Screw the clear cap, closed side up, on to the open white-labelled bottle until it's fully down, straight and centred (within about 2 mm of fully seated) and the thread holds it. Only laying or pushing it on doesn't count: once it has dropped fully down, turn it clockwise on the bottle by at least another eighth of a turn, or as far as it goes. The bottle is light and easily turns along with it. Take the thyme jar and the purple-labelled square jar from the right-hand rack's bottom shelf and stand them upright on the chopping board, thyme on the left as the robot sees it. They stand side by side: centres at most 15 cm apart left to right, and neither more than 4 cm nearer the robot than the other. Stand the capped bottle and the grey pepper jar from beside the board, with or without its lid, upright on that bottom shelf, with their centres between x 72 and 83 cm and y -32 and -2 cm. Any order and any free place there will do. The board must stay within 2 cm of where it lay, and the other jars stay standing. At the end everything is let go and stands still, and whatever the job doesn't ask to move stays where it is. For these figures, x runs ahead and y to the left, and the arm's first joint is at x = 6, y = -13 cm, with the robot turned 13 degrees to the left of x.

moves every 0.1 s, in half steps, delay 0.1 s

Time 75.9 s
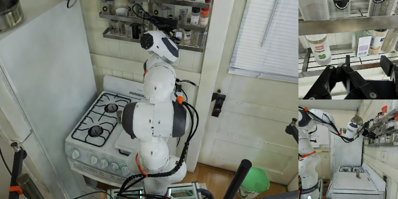C543 R527668548540539583590500456059e499651380

R500498494
R496496495
R496496495
R497496497
R497496497
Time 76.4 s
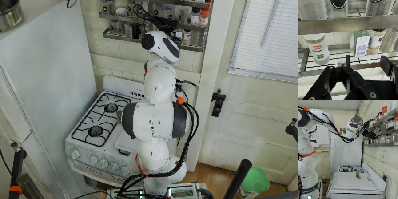C543 R527668548540538583590500457059e499652380

R497498497
hold
hold
hold
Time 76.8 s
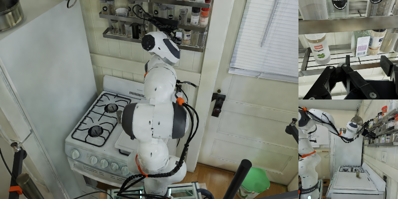C543 R527668547539538584591500458059e498652379

hold
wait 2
R507500525505504496500
R514500550511506494500
R521504567512508493500
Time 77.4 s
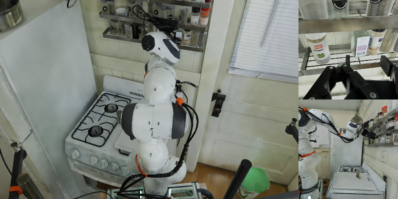C543 R528668547540536584590499457059e498652381

R526506580512506498500
R520500571509504501500
R521498567507502502500
R518494560507502502500
